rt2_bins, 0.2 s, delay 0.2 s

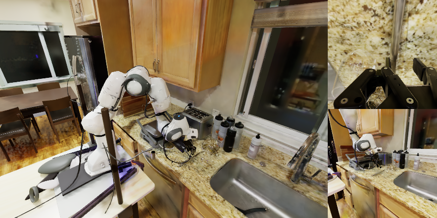R 486 -297 315, 32 -9 -94, 11 99 -5, 39. Camera -226 -831 1089, 58 69 -44, 76 -65 0

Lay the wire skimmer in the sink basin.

0 128 128 128 128 128 128 136
